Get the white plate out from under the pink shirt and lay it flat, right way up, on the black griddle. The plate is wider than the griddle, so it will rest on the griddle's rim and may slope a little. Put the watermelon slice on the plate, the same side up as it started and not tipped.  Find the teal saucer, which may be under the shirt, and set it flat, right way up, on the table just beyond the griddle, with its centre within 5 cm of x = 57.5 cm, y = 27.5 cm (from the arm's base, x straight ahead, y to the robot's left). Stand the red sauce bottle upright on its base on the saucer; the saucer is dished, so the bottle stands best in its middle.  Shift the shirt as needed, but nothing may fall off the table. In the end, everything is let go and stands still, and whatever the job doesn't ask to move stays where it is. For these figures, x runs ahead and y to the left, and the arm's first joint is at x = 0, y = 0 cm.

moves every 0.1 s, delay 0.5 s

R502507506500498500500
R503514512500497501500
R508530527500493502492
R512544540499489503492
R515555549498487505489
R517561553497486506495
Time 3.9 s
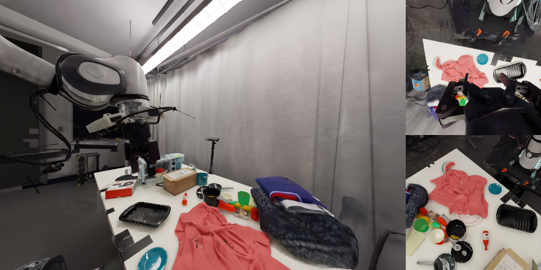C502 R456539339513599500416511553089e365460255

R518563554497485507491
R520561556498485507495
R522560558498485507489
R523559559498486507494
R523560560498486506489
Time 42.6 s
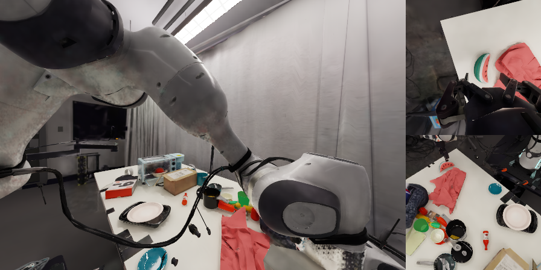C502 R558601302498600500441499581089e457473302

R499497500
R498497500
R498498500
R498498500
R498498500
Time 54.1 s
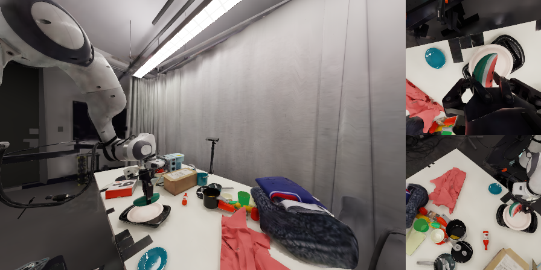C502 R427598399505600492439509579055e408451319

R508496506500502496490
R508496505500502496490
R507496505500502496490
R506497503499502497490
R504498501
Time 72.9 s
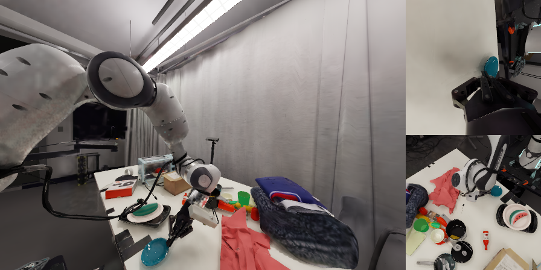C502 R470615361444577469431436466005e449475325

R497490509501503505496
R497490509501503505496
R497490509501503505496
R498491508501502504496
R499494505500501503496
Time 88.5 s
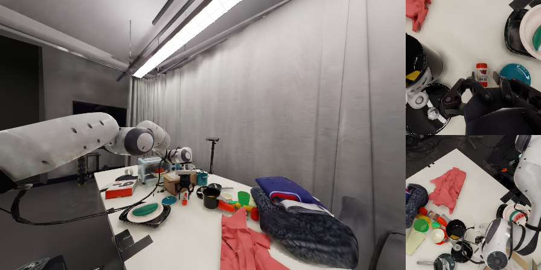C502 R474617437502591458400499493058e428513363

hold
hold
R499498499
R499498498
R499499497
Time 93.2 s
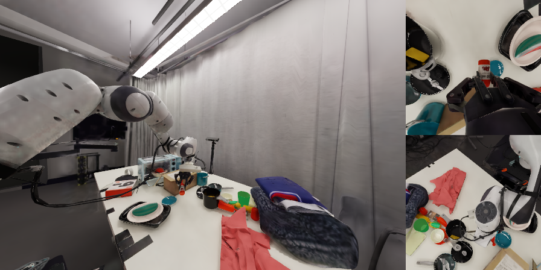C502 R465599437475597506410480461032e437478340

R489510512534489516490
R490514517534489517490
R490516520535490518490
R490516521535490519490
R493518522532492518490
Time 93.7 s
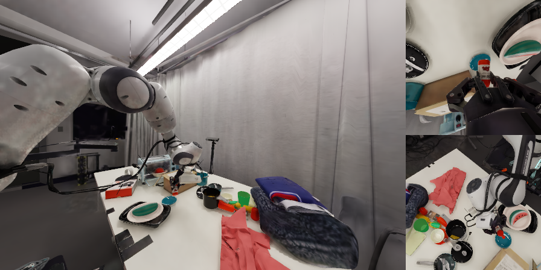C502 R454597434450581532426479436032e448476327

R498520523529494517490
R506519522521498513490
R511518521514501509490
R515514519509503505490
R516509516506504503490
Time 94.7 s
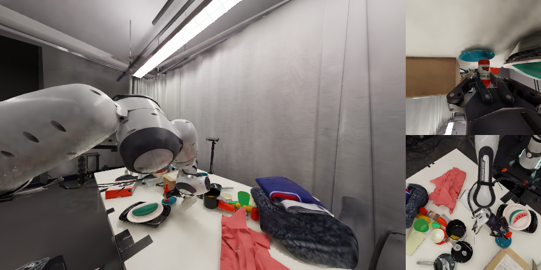C502 R443607438424543548446498416032e468500319

R513506507503503502490
R509506505502502502490
R505505502
R502502501
hold
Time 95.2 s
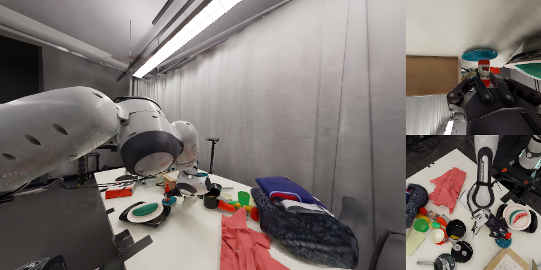C502 R444607439424543549445499416032e468502319

R499498500
R499499500
R499499499
R499499498
R500499497
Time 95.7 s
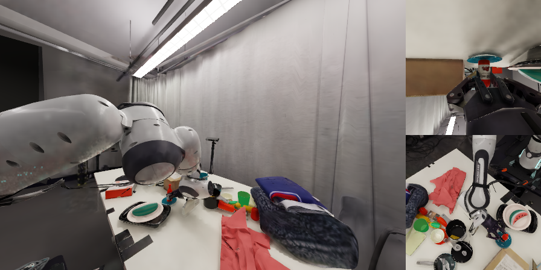C502 R447609440424539552443500417032e469505319

R501499497
R501499497
R500499497
R499499498
R498500498
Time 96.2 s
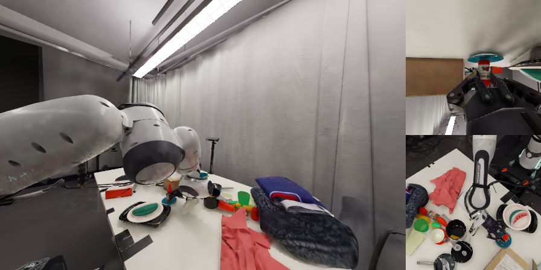C502 R447608441424540552444500417032e469505320

R497500498
R498501498
R499501499
R500500499
hold
hold
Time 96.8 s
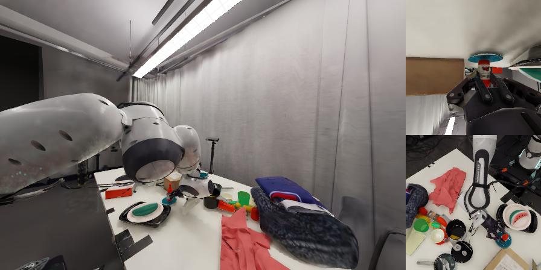C502 R447608441424540551444500417032e469504320

R501501500
R501502500
R501504500
R501505501
R501505501
R500506502
R500506503
R500507503
R500507503
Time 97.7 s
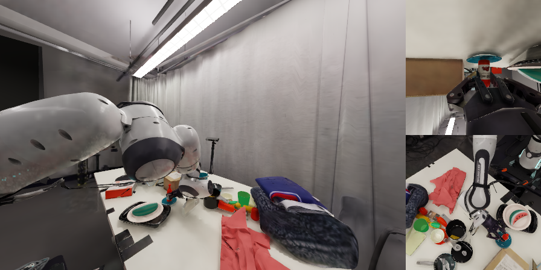C502 R447609440424541551444499417032e469504320

R500508504
R500509504
R501510504
R501510504
R501510504
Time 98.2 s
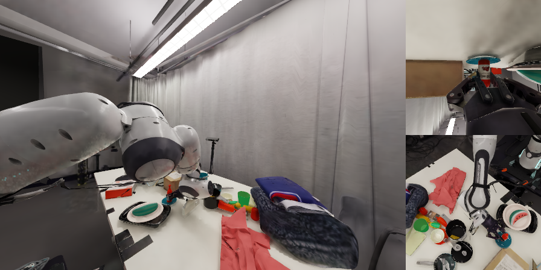C502 R447610439424541551444499417032e469504320

R501510504
R501510504
R501510504
R500500500
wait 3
R500500500500500500514
R500500500500500500514
R500499500500500500533
R500499500500500500526
R508494495500500500518
R515490490500500500509
R523485485
R526480481
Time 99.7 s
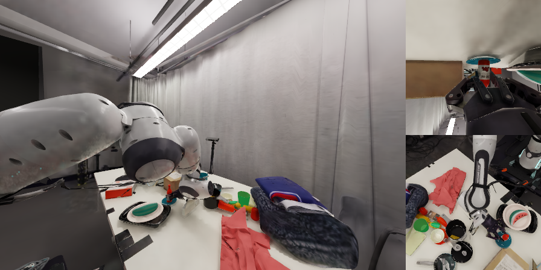C502 R447610439424541551444499417051e469505319

R529470479
R530462477
R529452477499497499500
R528445477498497498500
R518457483498497498500
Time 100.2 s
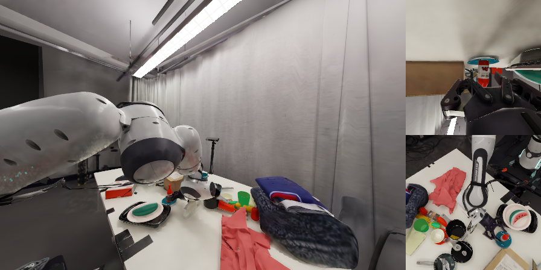C502 R453608436425540553442499418065e470502316

R508472488497498499500
R499486492497498499500
R493494495497498500500
R493496495498498500500
R495496496
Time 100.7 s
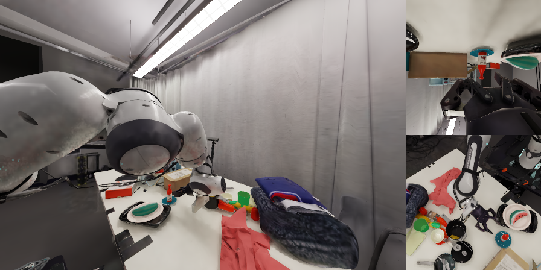C502 R464594430425539553442501418065e469497311

R497495497
R499495497
R500496497
R501497497
R501499498
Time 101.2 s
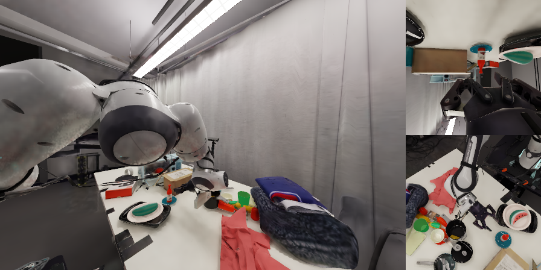C502 R464592429425540552443500418065e468493310

hold
hold
hold
hold
hold
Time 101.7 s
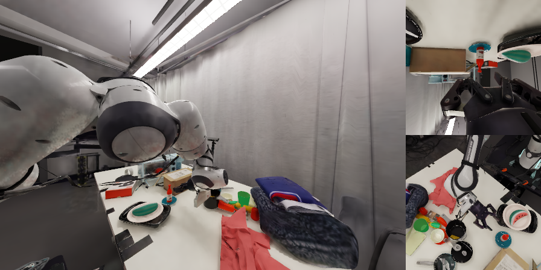C502 R464591428424541551444499417065e468492309

hold
hold
hold
hold
hold
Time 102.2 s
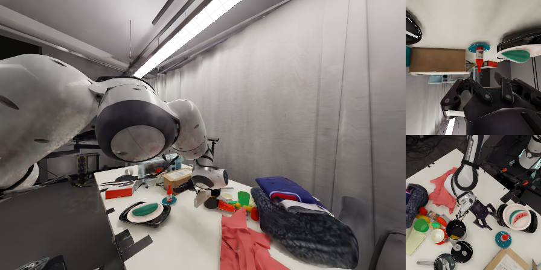C502 R464591428424541551444499417065e468492309

hold
hold
hold
hold
hold
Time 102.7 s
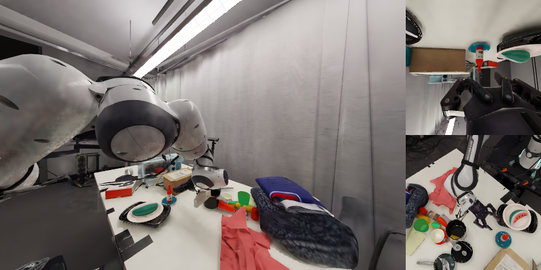C502 R464591428424541551444499417065e468492309

done
